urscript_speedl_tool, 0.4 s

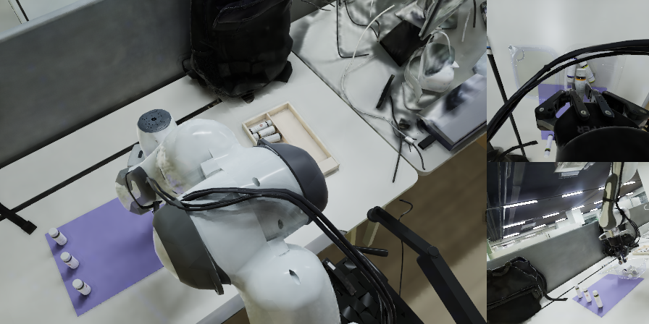R -181 1028 502, 0 100 -1, 59 -1 -81, 22. Camera 1117, 0 86 51, 100 0 0

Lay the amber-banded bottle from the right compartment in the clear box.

speedl(in_tool([-0.002, 0.000, 0.058, 0.00, 0.00, 0.00]), a=5)
rq_move(254)
